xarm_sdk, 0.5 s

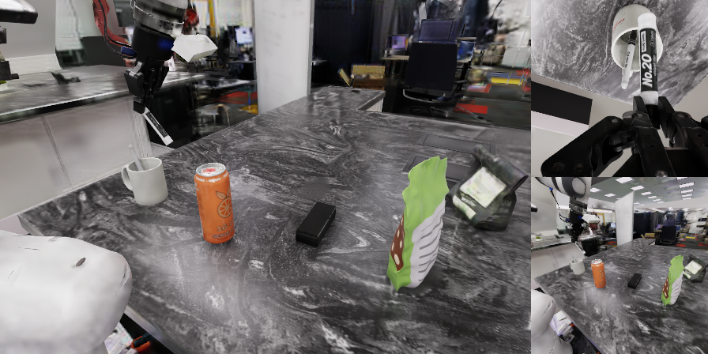R 325 282 242, -19 35 -92, -87 -50 -1, 17. Camera 15 -350 397, 66 59 -47, 65 -76 -3
arm.set_servo_cartesian([324.7, 281.6, 241.6, -179.1, 23.2, -59.8])
arm.set_gripper_position(159)

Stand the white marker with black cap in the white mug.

arm.set_servo_cartesian([317.7, 295.3, 244.9, -180.1, 26.6, -57.0])
arm.set_gripper_position(0)
